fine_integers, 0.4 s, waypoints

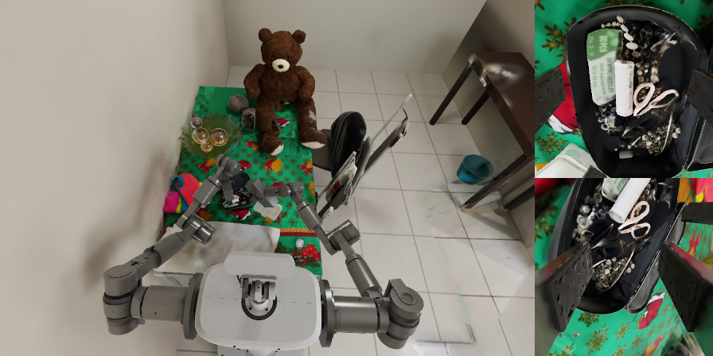R 634 112 81, 33 61 -72, 34 64 69, 45. L 622 213 74, -1 -1 -100, 95 32 -1, 87. Camera -150 -16 1395, 57 2 -82, 5 -100 2
63431,11215,8134,6677,26669,10749,4499,62223,21297,7427,-18259,-25549,120,8670

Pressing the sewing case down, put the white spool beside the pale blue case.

63375,11385,7114,6632,26719,10703,4453,62204,21207,6102,-18161,-25575,9,7662
